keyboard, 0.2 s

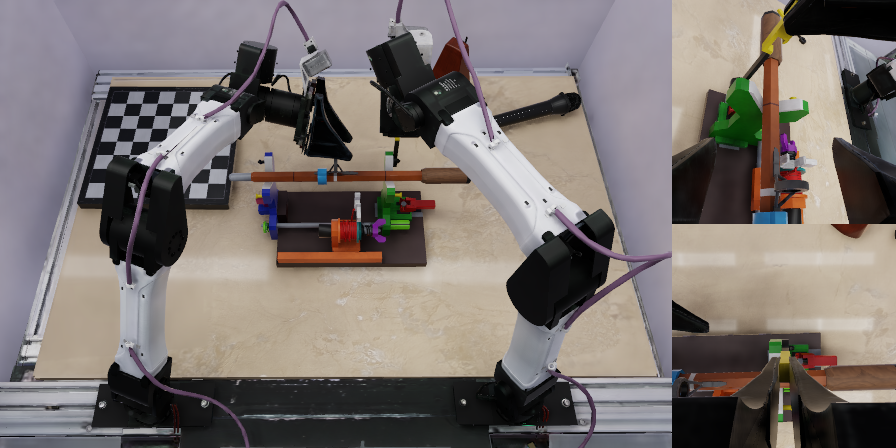R 99 712 578, 2 70 71, 100 -1 -2, 7. L 9 759 574, 97 19 -12, 0 -55 -84, 86. Camera 957, -1 88 48, 100 1 0

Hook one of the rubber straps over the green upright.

R> a1 f1 s11 x3
